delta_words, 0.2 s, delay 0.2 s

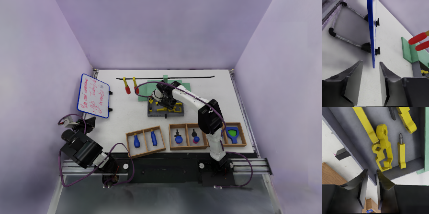R 57 867 519, -10 98 20, 38 -15 91, 15. L -439 848 428, -4 13 99, 76 -64 12, 30. Camera 950, -1 86 52, 100 1 0

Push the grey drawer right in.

R left 6 up 3 near 21 tipaway 4 cw 22 tipleft 10 close 4 L right 0 close 1
